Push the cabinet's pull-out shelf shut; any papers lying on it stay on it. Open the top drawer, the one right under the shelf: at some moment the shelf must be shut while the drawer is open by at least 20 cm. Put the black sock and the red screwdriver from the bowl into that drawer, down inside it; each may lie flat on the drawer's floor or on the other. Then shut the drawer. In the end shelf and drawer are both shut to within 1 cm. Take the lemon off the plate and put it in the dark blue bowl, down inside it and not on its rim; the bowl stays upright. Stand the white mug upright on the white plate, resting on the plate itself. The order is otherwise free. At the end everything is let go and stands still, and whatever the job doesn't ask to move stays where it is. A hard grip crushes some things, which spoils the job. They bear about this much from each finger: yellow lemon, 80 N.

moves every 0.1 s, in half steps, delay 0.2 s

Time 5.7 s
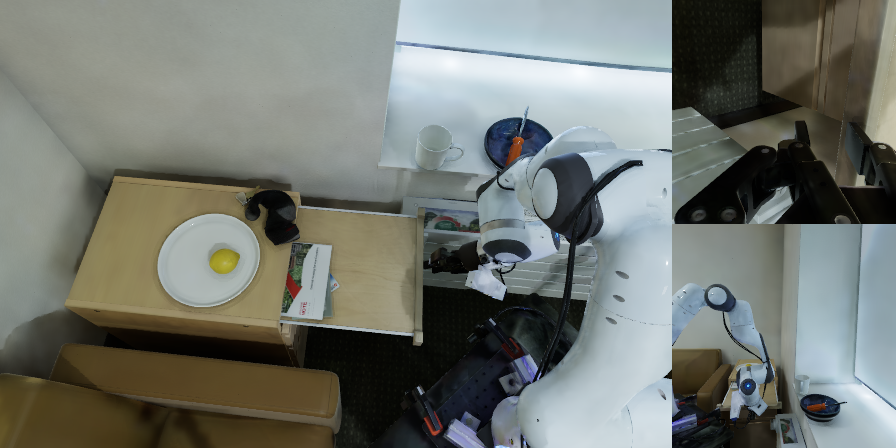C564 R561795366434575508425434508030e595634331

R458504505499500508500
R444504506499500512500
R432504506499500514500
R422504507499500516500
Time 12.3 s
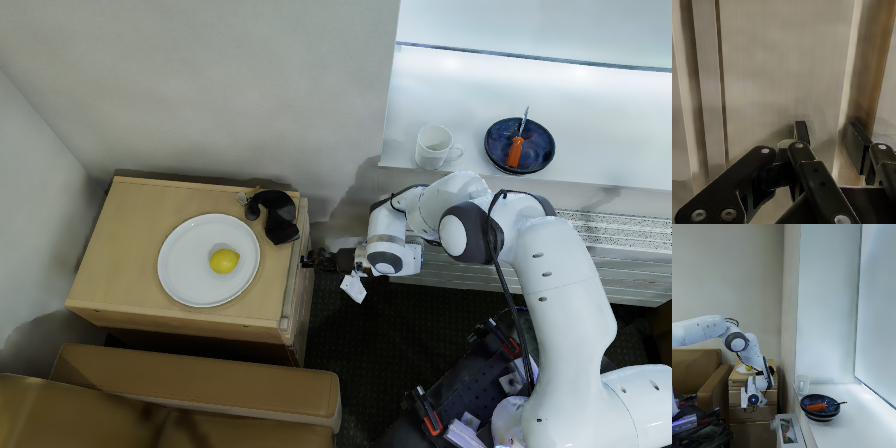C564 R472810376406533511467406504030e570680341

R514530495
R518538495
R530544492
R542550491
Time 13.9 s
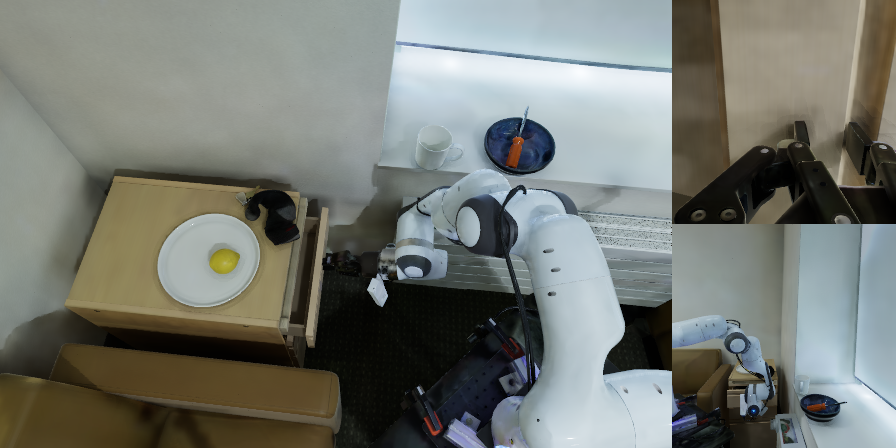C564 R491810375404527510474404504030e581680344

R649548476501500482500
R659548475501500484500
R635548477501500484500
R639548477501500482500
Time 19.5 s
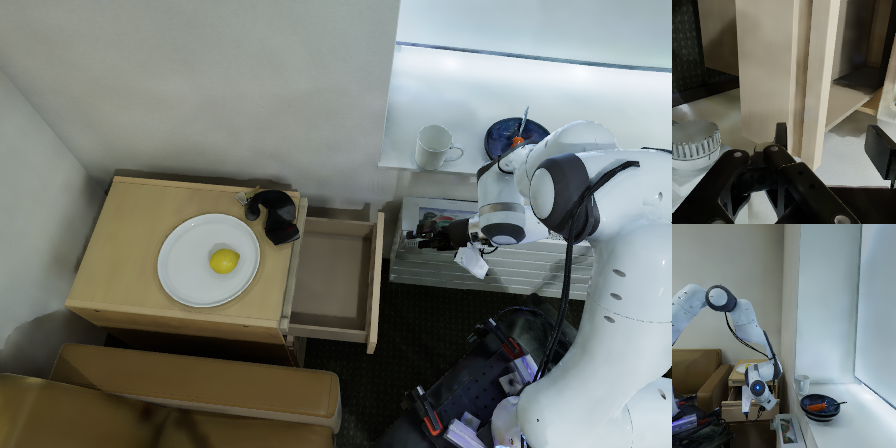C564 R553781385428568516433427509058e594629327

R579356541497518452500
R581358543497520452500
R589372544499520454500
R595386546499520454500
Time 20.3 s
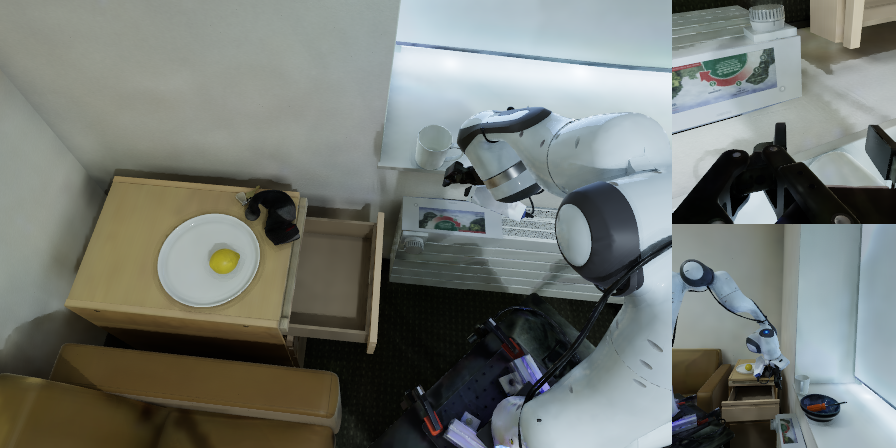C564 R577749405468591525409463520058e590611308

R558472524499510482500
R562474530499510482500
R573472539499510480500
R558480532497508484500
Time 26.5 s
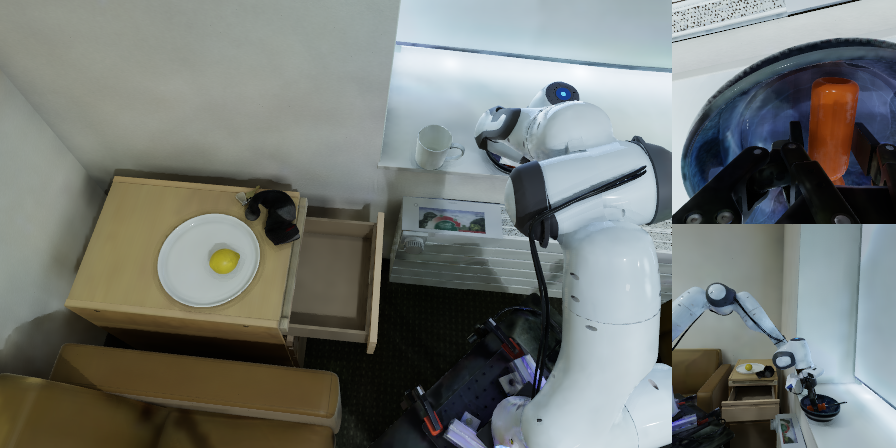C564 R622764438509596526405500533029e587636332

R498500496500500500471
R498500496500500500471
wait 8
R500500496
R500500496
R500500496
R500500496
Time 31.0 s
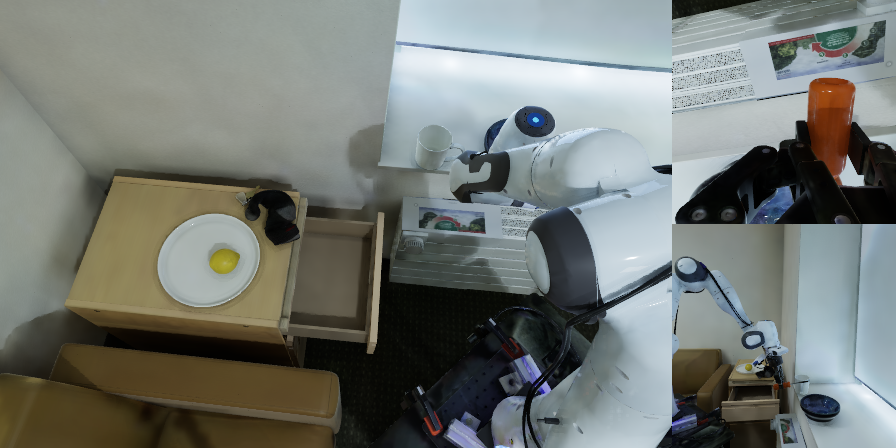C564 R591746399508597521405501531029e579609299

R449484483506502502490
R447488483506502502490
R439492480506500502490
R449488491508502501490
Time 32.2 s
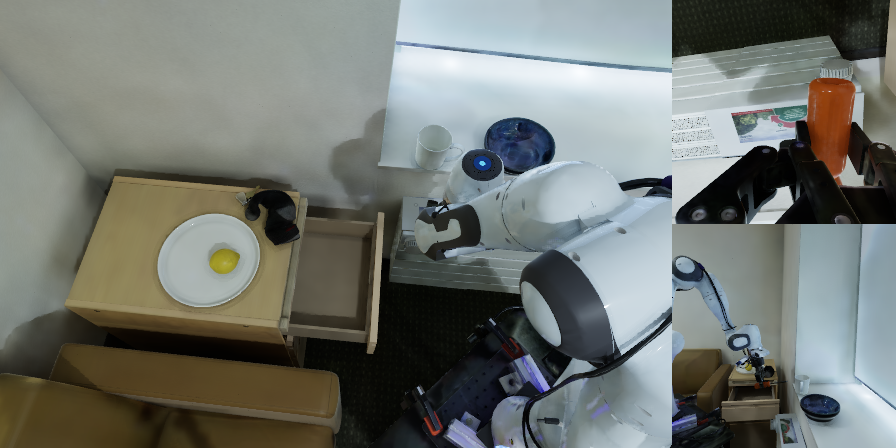C564 R565754377506599516403502525029e573607291

R434512508504502502490
R432516506504502500490
R422522501502500502490
R437516510
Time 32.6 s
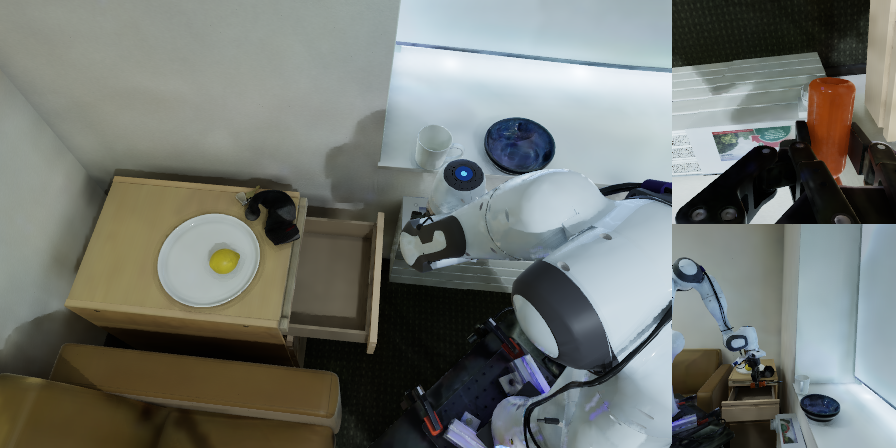C564 R557757372504599513403501523029e571608290

R433518512504502500490
R429520513504502500490
R414524510502502502490
R425518519
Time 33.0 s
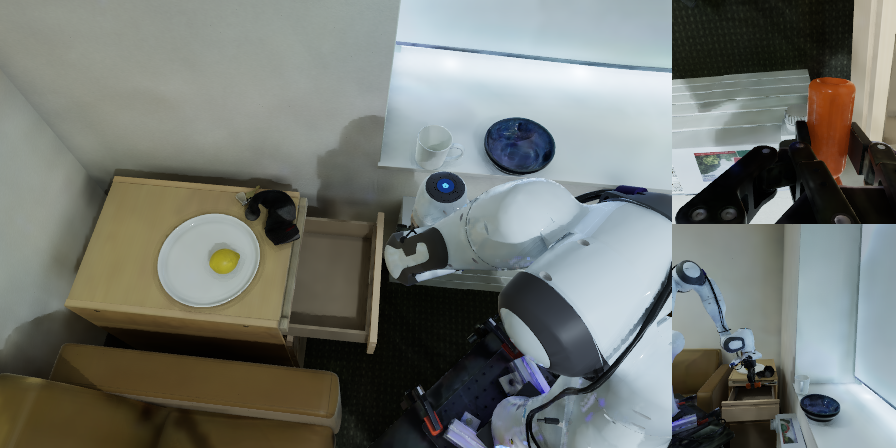C564 R549762365504599510402502520029e567609290

R423522517504502500490
R419524515502502500490
R408528508500500502490
R421524513
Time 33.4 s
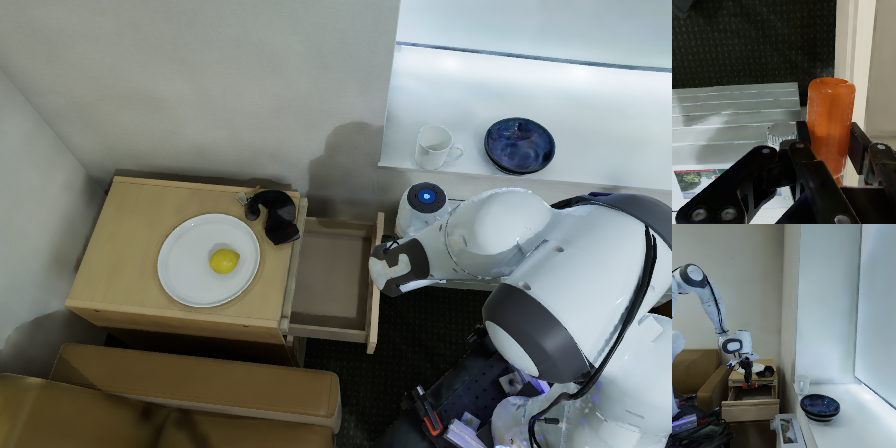C564 R540765360503600508402501517029e562611290

R419526511500502502490
R414528508500502500490
R404532502498502502490
R416526508
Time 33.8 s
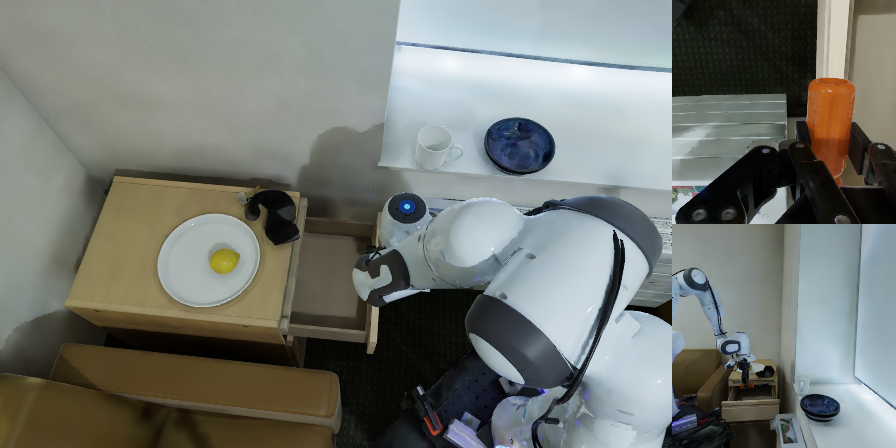C564 R531769356502600506401501515029e557614290

R414530504498502502490
R412534502498502502490
R402538496496502502490
R414532504
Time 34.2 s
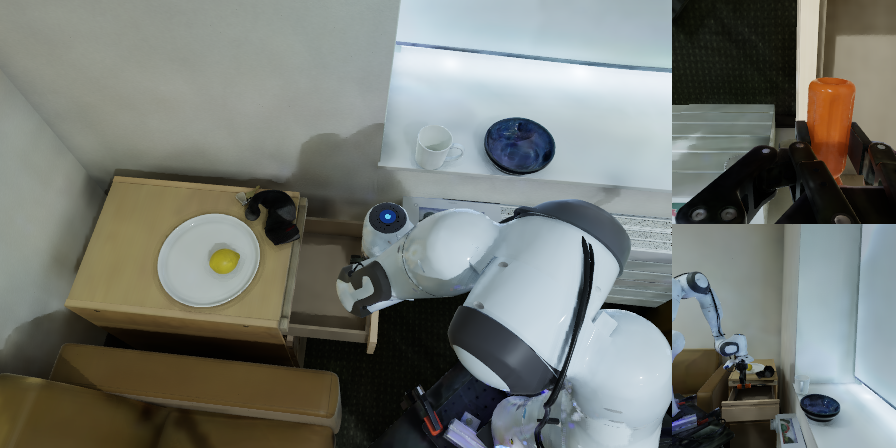C564 R521774350501600504401501512029e552618290

R416544504496504500490
R418556503496504500490
R414568502496504502490
R426558509
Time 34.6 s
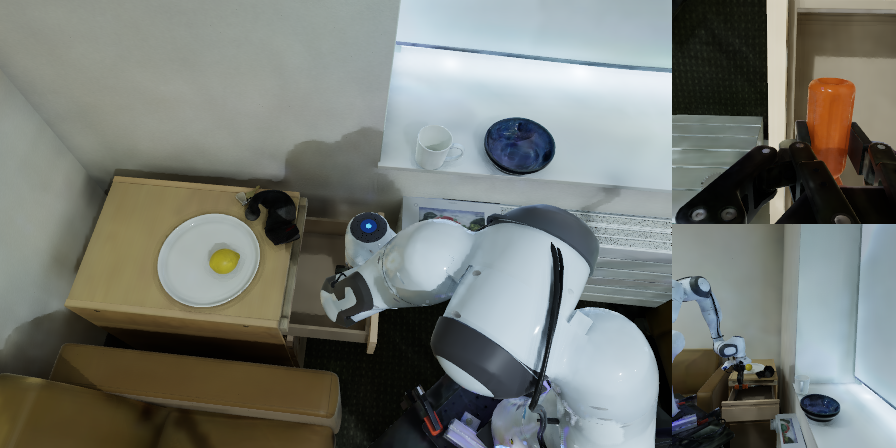C564 R513779346501600501400501510029e547621290

R437570514
R445580522500504502490
R446594526500504504490
R452578529502504504490
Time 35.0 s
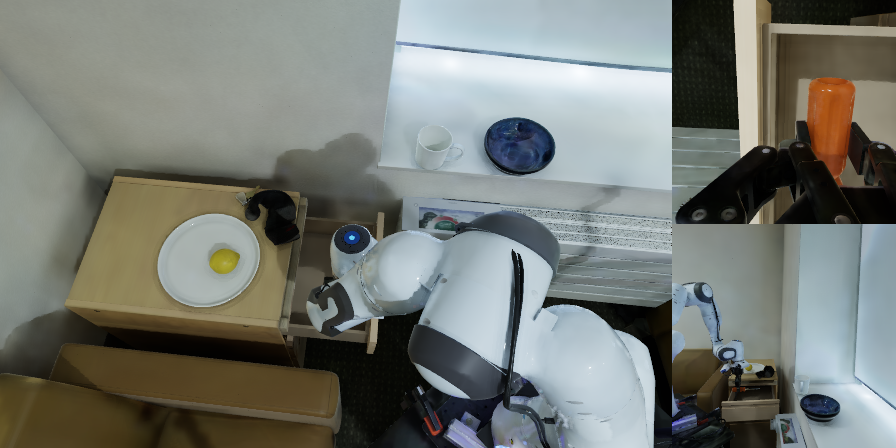C564 R507789342502600499400502509029e541629292

R458586535502504504490
R462592537504504506490
R464602536504502506490
R466586534502502506490
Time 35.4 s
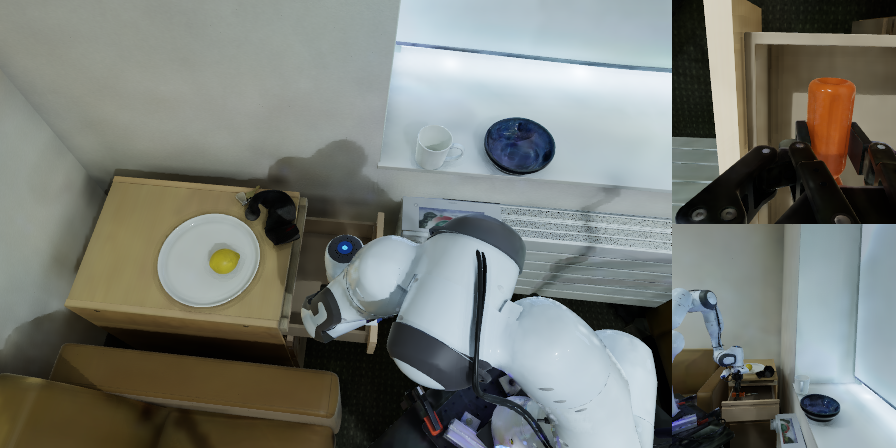C564 R506798341502600498401503510029e536637295

R468584534502502506490
R466576534502502506490
R466570534502502506490
R466564532502502506490
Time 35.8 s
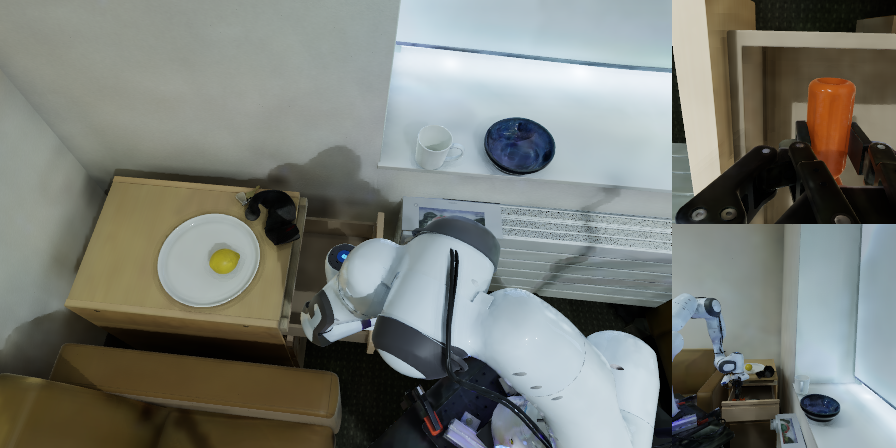C564 R506810341503600498400503510029e532647299

R466558532504504506490
R468546530504504506490
R468540530502504506490
R470534528502502506490
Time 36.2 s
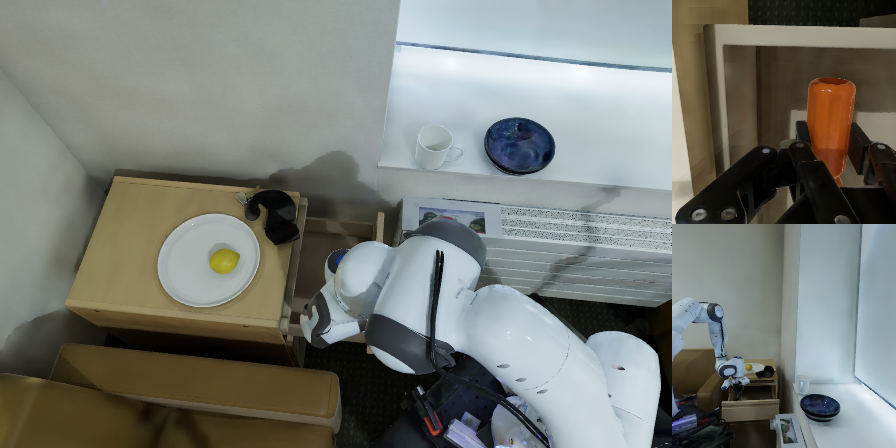C564 R505817342503600499401503510029e531652301

R470532528503502508490
R472532528503502508490
R472534528502504506490
R474532528502504506490
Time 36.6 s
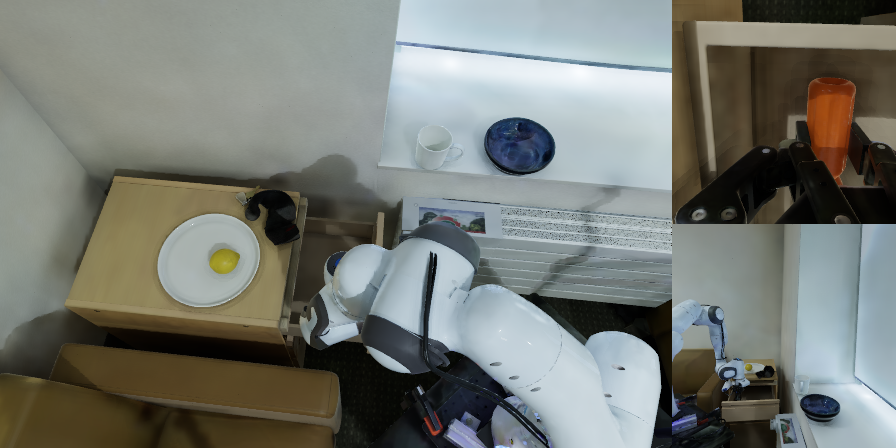C564 R505820342503600499400503509029e530655302

R472526528502504506515
R472522526502504506515
R474516526502502506515
R476514526502502506509
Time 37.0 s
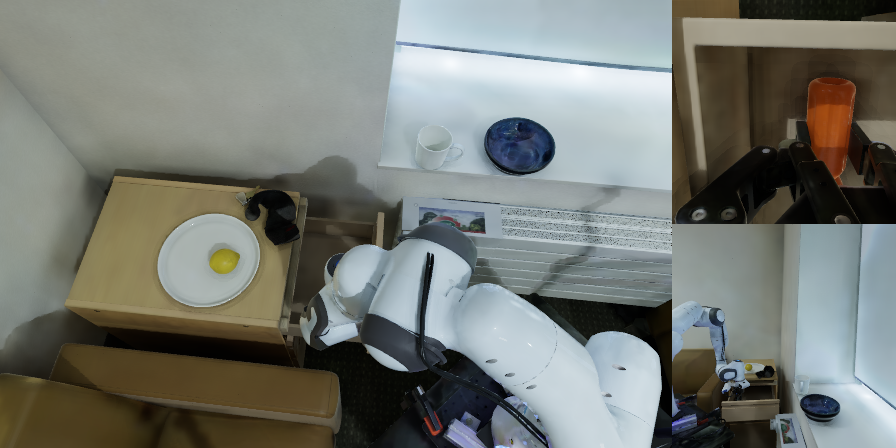C564 R505821342503600499401503510034e530657302

R478516524502502506500
R478516524502504506500
R481514521
R485512515
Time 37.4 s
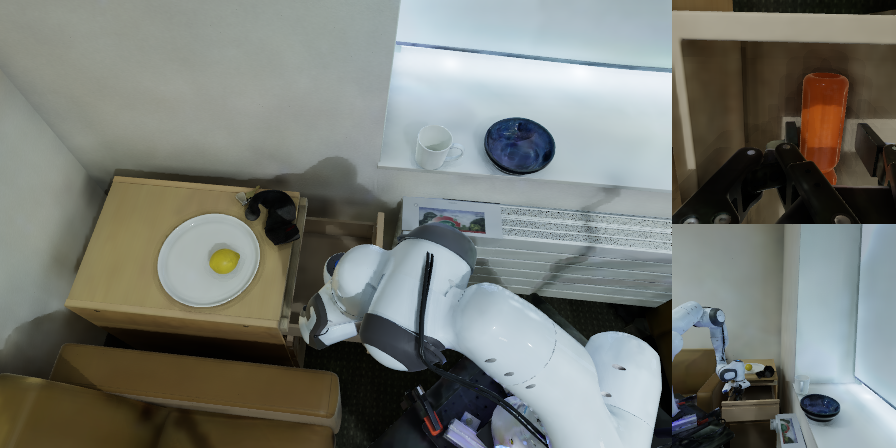C564 R503822344501600499401501510044e530658303

R491506509
R492502503
R496498498
R498496496
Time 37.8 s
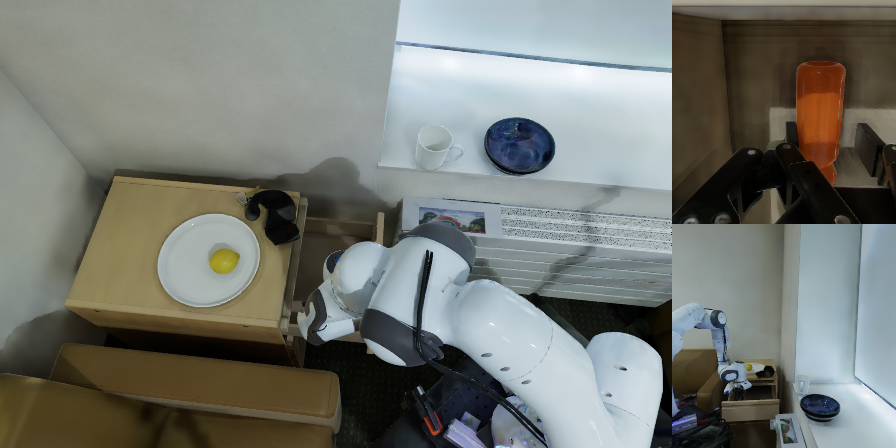C564 R502824346500600500401500511044e530660304

R502496498
R502496498
R504496498
R504496498
R504496498
R504496498
R504496498
R504496498
R502496498
R502496498
R504496498
R504496498
R504496500
R504496500
R502496502
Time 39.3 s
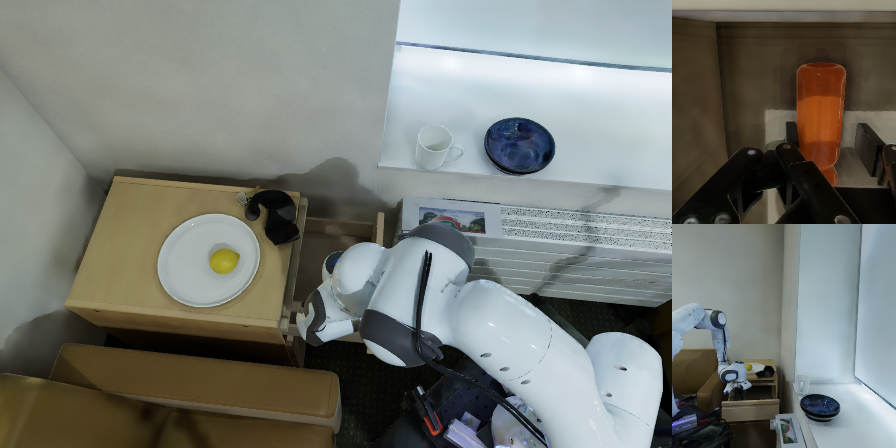C564 R501824345500600500401500511044e530660304

hold
hold
hold
hold
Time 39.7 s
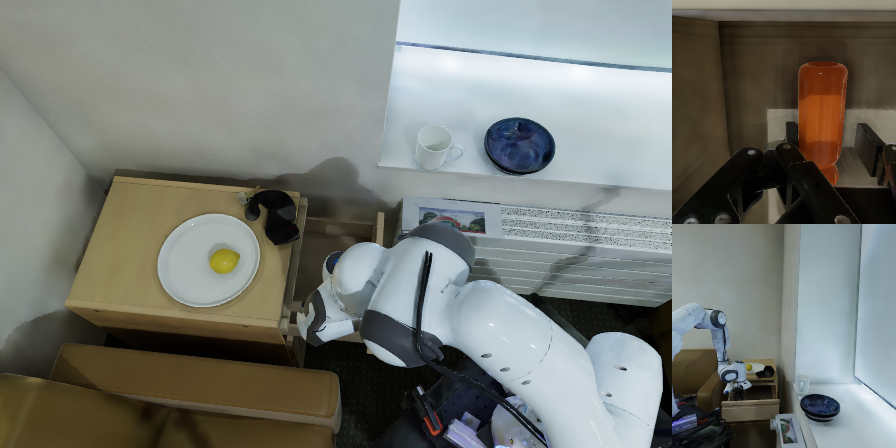C564 R502823346500600500401500511044e530659304

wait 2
R500476500
R500450500
R498408500
R498374498
R498348494496498500500
R497334492
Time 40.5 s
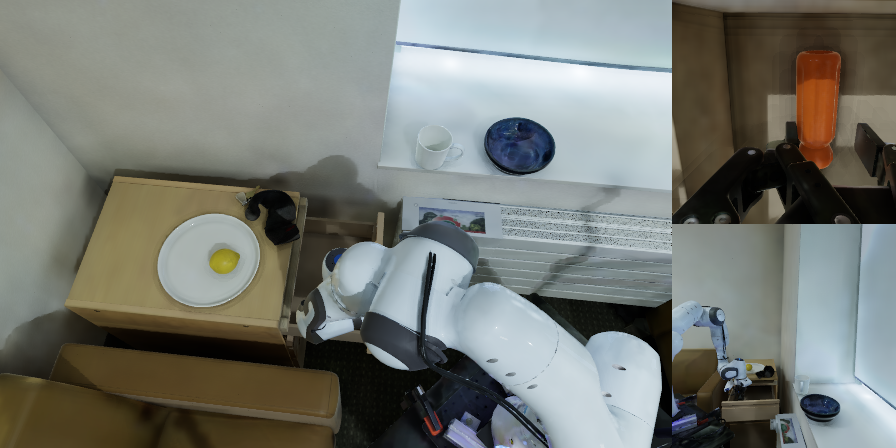C564 R501815348500600502401500510044e531652301

R492338503496486500536
R489344517500474500536
R484368533502462500534
R483390545504452500526
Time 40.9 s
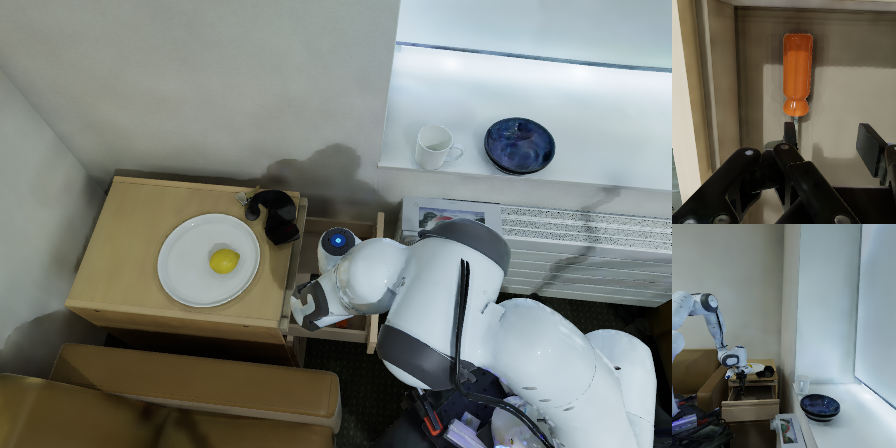C564 R498791350498600503400498505054e536636293

R481408553506448500517
R478416560508446499509
R472420566508444499500
R463420573508444501500
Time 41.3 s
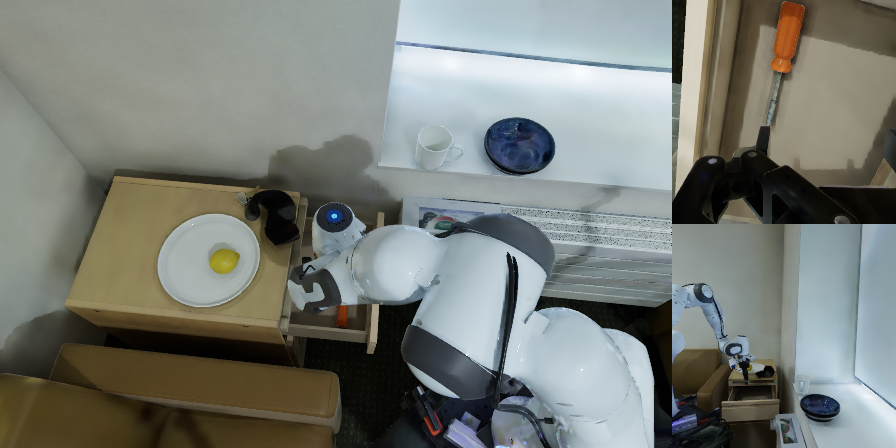C564 R495775357496600506402497482080e542626290

R452422585508444501500
R444426596508444501500
R440438600506450502500
R438452598506454500500
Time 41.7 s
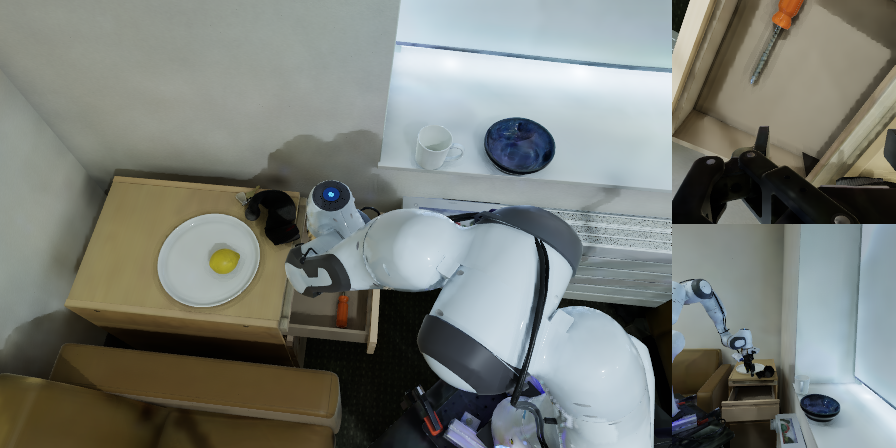C564 R488762368491599509412497453080e547623292

R436464594506458500500
R451484571506470498500
R447498574504474498500
R443506580504474498500
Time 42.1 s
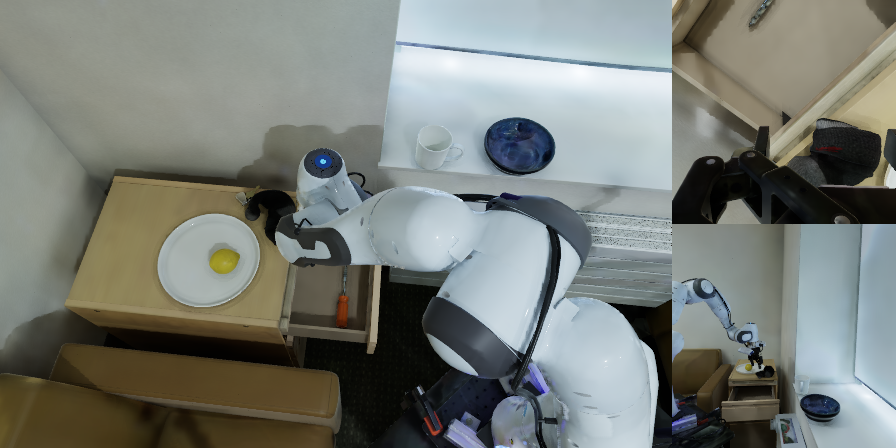C564 R481754378487599510421496438080e548624296

R434506593506472498500
R445510582506478496500
R444512586504480496500
R440514586504480496500
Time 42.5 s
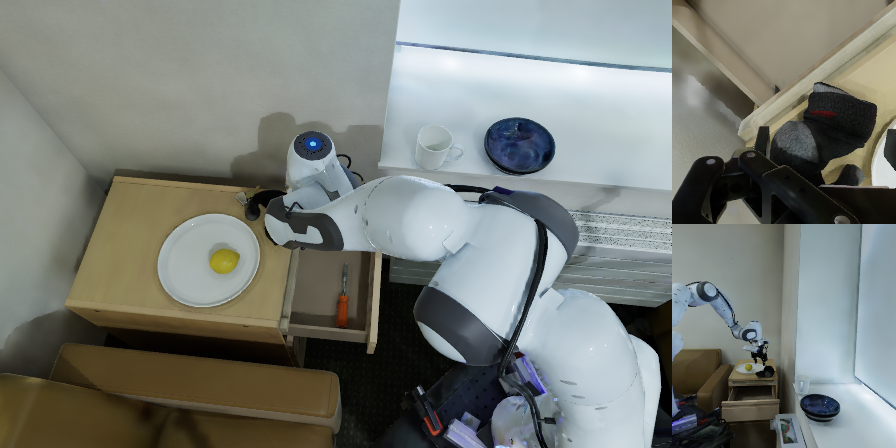C564 R474752387485598511429497430080e546629300

R438514588504480498500
R443516584504482498500
R451518575504484498500
R458518567504486498500
